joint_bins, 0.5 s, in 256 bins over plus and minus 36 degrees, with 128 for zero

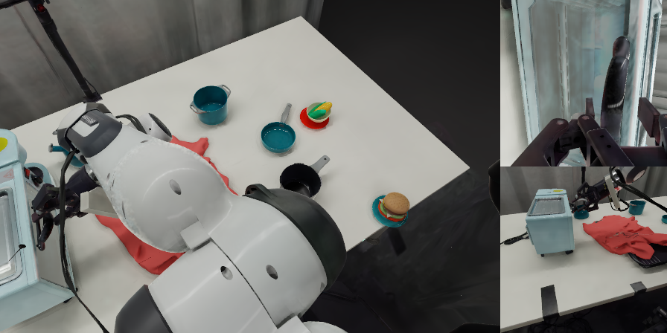R joints -6 36 5 -96 74 117 -36, 708 175 192, 20 87 -45, 11 43 89, 49. Camera 209 11 871, 38 -34 -86, -66 -75 0

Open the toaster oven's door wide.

128 128 128 128 127 129 129 43
